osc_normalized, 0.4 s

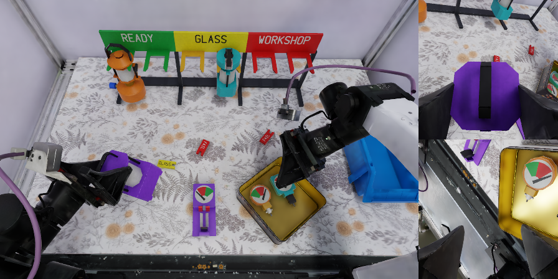R 231 -168 161, -13 68 -72, 47 -59 -65, 68. L 232 210 216, 90 -41 -12, -35 -87 34, 72. Camera 14 7 708, 50 0 -87, 1 -100 1

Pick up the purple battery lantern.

[0.055, 0.116, 0.080, 0.246, -0.288, 0.256, -0.73, 0.007, -0.283, 0.074, 0.014, -0.160, -0.401, 0.38]
